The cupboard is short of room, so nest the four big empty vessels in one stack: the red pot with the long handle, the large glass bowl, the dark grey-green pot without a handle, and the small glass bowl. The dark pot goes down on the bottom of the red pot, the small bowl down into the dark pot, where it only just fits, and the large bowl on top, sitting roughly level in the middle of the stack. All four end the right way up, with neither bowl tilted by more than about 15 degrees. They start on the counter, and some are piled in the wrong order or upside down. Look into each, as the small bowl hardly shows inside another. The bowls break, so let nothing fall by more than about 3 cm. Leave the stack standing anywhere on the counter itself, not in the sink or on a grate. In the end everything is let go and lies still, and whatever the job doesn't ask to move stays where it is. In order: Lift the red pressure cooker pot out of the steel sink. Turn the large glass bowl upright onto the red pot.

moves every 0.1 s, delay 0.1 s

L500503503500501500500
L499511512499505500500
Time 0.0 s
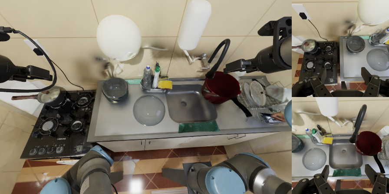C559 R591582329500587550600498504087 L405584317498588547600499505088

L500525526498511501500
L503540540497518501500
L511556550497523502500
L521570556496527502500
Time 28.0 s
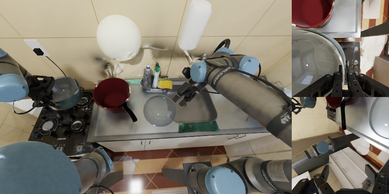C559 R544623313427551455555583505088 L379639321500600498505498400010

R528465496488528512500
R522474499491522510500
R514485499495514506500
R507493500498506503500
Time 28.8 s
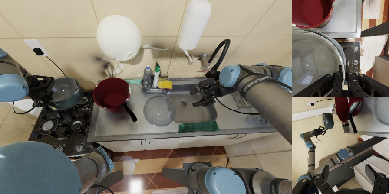C559 R552612312410535475541589479088 L379639321500600498505498400010

L506500504
L522500515
L546501529500501499490
L570502539500502499490
L588503541500503499490
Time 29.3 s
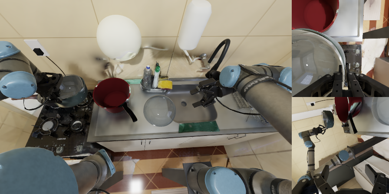C559 R552613312410535475541589479088 L393639329500600498504498400010

L600504537499503499490
L603504529
L597505519499502499490
L580504509
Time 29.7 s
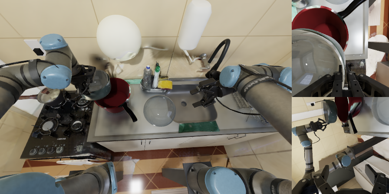C559 R552613312410535475541589478088 L430641340501600497501497400010

L551502504
L523501502
L506500501
hold
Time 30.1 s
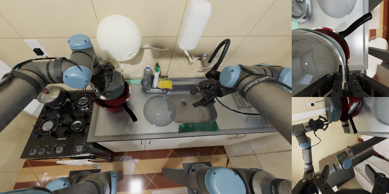C559 R552613312410535475541589478088 L443642340502600496500496400010

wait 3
L500508502
L499530506
L499559508500501501490
L500580505
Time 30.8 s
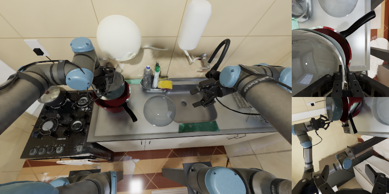C559 R552613312410535475541589478088 L443651342501600497500497400010

L501584499
L501573493
L501549493
L500522495
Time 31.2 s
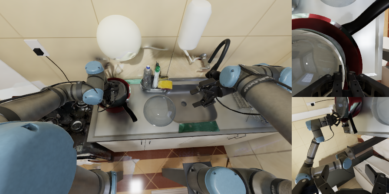C559 R552613312410535475541589478088 L443678341501600497500497400010

L500506499
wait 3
L500503499
L500505499
L500507499
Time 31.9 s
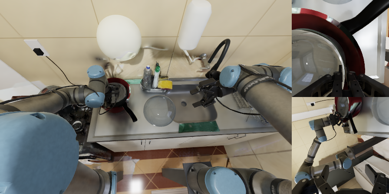C559 R552613312410535475541589478088 L443680341501600497500497400010

L500507500
L500505499500500500514
L500503499500500500509
L500502499500500500509
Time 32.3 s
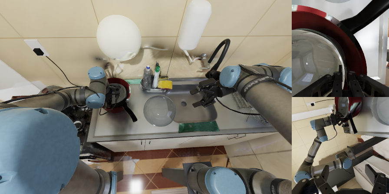C559 R552613312410535475541589478088 L443681341501600497500497400016

L500502499
L500502499
L500502498
L500497498
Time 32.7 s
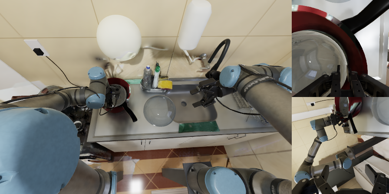C559 R552613312410535475541589478088 L443681342500600498500498400019

L500491498
L500486499
L500485499
L500485499
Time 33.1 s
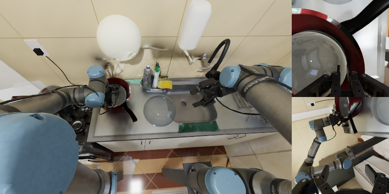C559 R552613312410535475541589478088 L443678341501600497500497400019

L500485499
L500485500
L500485499
L500485499
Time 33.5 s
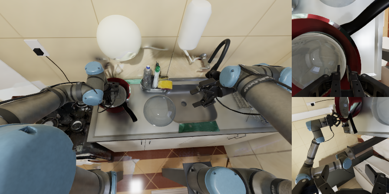C559 R552613312410535475541589478088 L443672341501600497500497400019

L500485499
L500486500
L500486499
L500486499499500500531
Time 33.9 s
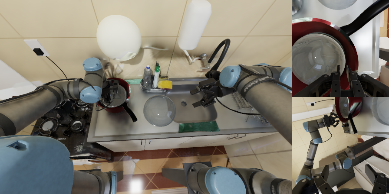C559 R552613312410535475541589478088 L443667341501600497500497400019

L500485499499500500531
L500490500500500500531
L500496499500500500520
L500500499500500500508
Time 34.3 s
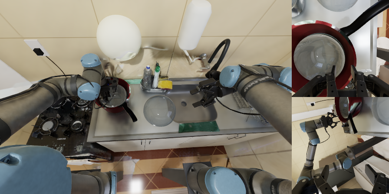C559 R552613312410535475541589478088 L443663342501600497500497400050

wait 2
L497499498
L487497496497499498500
L473493493495498495500
L460487489493496491500
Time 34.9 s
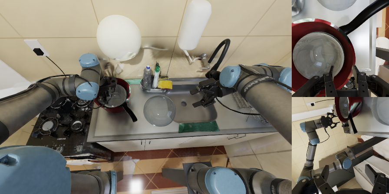C559 R552613312410535475541589479088 L439662340503600494501494400050

L450481484493495488500
L443476479493493484500
L440471473494492481500
L440464468496490479500
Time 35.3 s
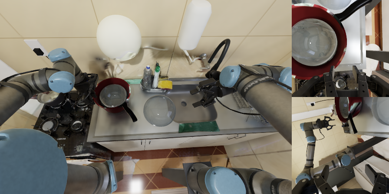C559 R552613312410535475541589479088 L422656334519597486506485401050

L443458465500489478500
L446453463503487477500
L450450463507485477500
L455447464510484478500
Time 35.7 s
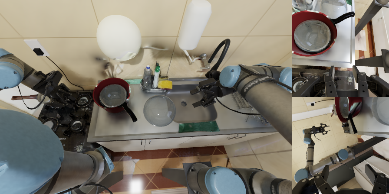C559 R552613312410535475541589479088 L399638320551586493517482403050

L460446466513483480500
L465447469515483483500
L469450473515483487500
L474455478514484490500
